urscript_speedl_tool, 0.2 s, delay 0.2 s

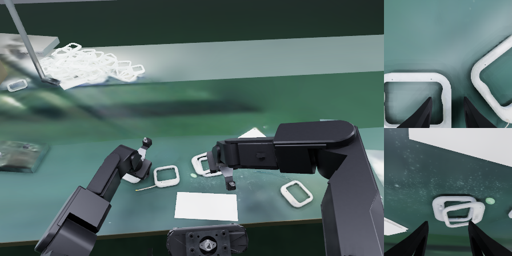R 92 776 607, -6 94 34, -98 0 -20, 49. L -193 841 633, 16 94 30, 89 0 -45, 39. Camera 858, -1 69 72, 100 1 0

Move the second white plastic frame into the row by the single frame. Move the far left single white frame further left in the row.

speedl(in_tool([0.000, 0.000, 0.000, 0.00, 0.00, 0.00]), a=5) # right
rq_move(128) # right
speedl(in_tool([0.000, 0.001, 0.002, 0.00, 0.00, 0.00]), a=5) # left
rq_move(162) # left
